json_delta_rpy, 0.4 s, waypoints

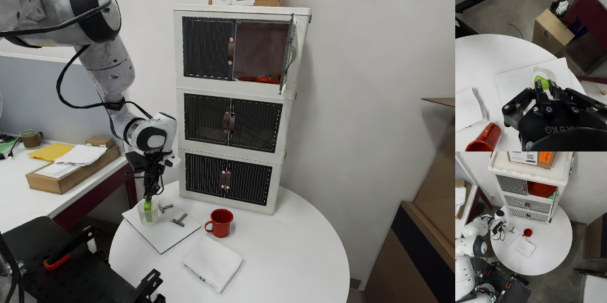R 511 261 129, -26 12 -96, 43 90 0, 22. Camera 18 -353 685, 80 43 -41, 50 -86 6

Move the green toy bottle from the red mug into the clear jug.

{"arm": {"position": {"x": -1.6, "y": 1.6, "z": 0.9}, "rotation": {"roll": 0.1, "pitch": -0.1, "yaw": -0.6}, "grip": 0.00}}
